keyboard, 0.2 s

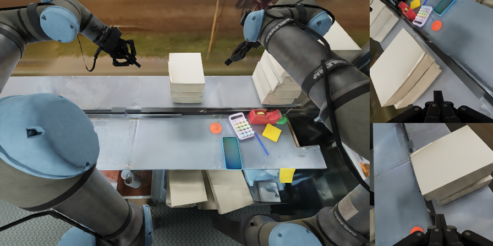R 185 466 571, -60 80 -2, 29 25 92, 0. L -210 463 556, 57 82 2, -58 42 -70, 0. Camera 737, -1 87 49, 100 1 0

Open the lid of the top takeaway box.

R> a19 f17 w33 k1 q8 j1 L> d20 f18 w33 i5 e14 l3
